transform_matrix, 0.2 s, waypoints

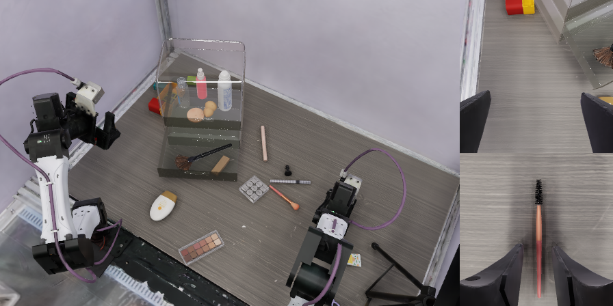R 400 -272 18, 64 3 -77, 5 -100 0, 29. L 194 365 275, 87 1 -50, 0 -100 -1, 89. Camera -231 -288 1215, 47 28 -84, 51 -86 0
right matrix: 0.764 0.045 0.643 0.400 0.035 -0.999 0.029 -0.272 0.644 0.001 -0.765 0.018; gripper: 0.029
left matrix: 0.497 0.000 0.868 0.194 -0.012 -1.000 0.007 0.365 0.868 -0.014 -0.497 0.275; gripper: 0.089

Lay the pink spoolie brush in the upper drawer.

right gripper: 0.000
left matrix: 0.497 -0.002 0.868 0.194 -0.013 -1.000 0.006 0.365 0.867 -0.014 -0.497 0.275
